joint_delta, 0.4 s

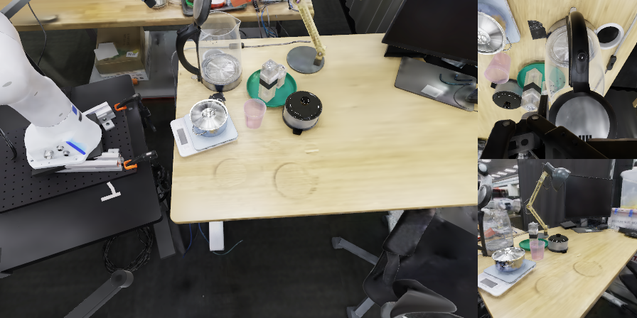R joints 11 -50 19 -165 -3 141 36, 360 139 335, 47 -8 -88, 16 99 0, 89. Camera 332 -597 760, 15 42 -89, 94 -34 0

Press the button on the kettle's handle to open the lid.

R498507503503500502502500
